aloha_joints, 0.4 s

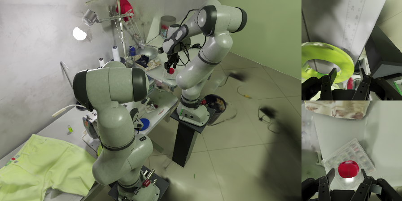R joints -14 -22 -27 -167 -17 144 -16, 259 -507 117, -1 1 -100, -18 -98 0, 68. L joints -17 0 -32 -167 24 136 8, 164 195 28, -9 52 -85, -98 -17 0, 62. Camera -279 510 1064, 39 -53 -75, -81 -58 0
[-0.295, -0.002, -0.564, -2.921, 0.424, 2.381, 0.138, 0.70, -0.243, -0.384, -0.479, -2.909, -0.297, 2.522, -0.285, 0.77]

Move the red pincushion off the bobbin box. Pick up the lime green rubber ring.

[-0.281, 0.037, -0.547, -2.925, 0.490, 2.408, 0.095, 0.71, -0.234, -0.345, -0.490, -2.918, -0.295, 2.573, -0.287, 0.77]
